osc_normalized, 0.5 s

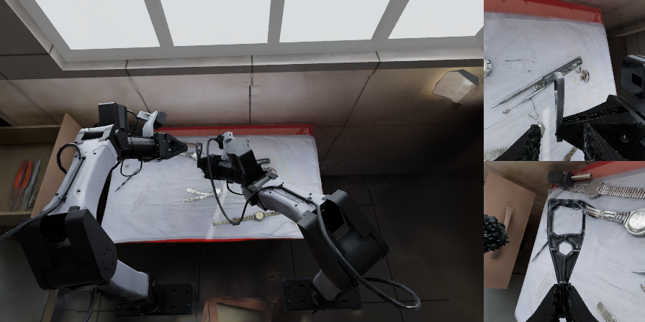R 354 96 126, 45 78 -44, 26 -58 -77, 7. L 377 147 174, 29 -73 -61, -24 -68 70, 32. Camera 7 -25 821, 45 0 -89, -3 -100 -2

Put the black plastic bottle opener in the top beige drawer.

[0.000, 0.005, 0.013, 0.005, -0.011, 0.005, 0.97, 0.079, -0.164, -0.184, 0.083, 0.101, -0.094, 0.32]
